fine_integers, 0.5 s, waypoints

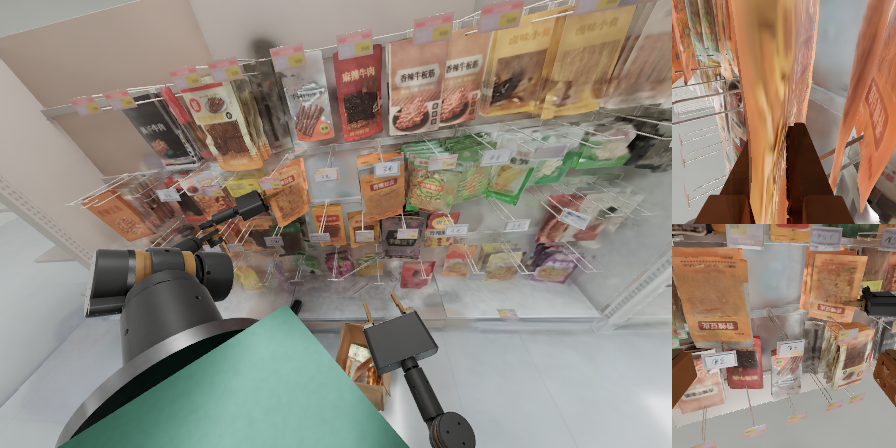R 378 270 799, 45 89 5, -89 46 -1, 72. L 421 841 915, 97 -25 5, 25 96 -7, 4. Base. Head 49 43. Camera 126 40 1356, 45 64 -62, 73 -66 -16
37790,27045,79930,-8331,13516,8651,7178,42122,84096,91479,1403,15154,-2596,431,0,0,0,8508,7507

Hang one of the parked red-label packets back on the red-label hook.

37786,27053,79931,-8335,13507,8655,7177,39093,82683,91980,2804,15447,-7534,84,0,1,-16,8494,7517
